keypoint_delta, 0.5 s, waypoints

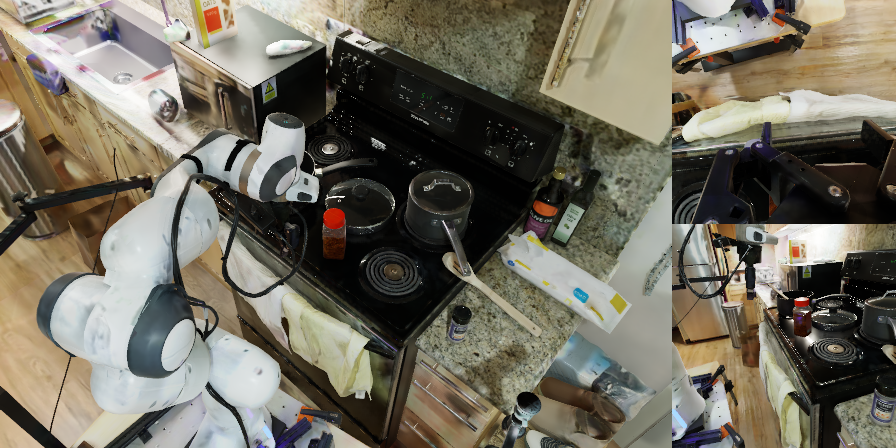R -153 934 777, -17 98 -9, -69 -5 72, 88. Camera 1167, 0 74 67, 100 0 0

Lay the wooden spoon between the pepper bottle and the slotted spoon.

R492493562455497520524500487
